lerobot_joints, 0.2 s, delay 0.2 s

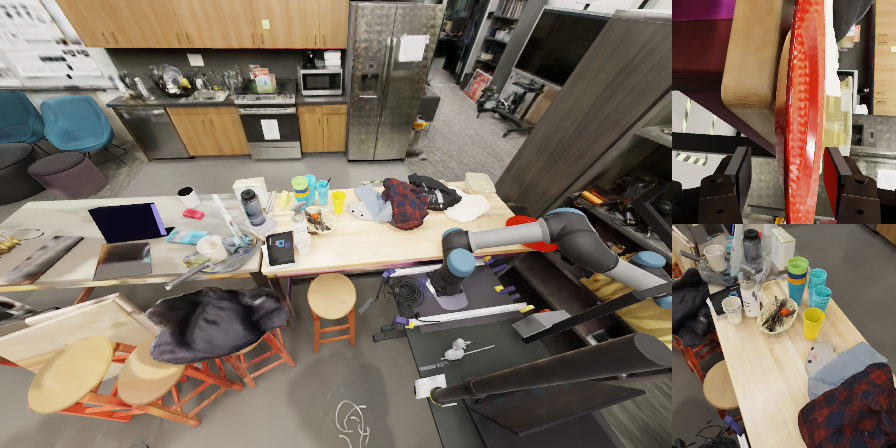R joints -294 -34 54 -35 -52 100, -630 -37 23, 44 -87 -20, 8 -19 98, 40. Camera 662 436 980, -11 -65 -75, -99 16 0
{"j1.pos": -293.7, "j2.pos": -33.8, "j3.pos": 53.5, "j4.pos": -35.0, "j5.pos": -51.6, "j6.pos": 100.2, "grip.pos": 47}

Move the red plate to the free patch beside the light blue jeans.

{"j1.pos": -293.4, "j2.pos": -34.4, "j3.pos": 55.0, "j4.pos": -35.5, "j5.pos": -51.3, "j6.pos": 99.7, "grip.pos": 47}
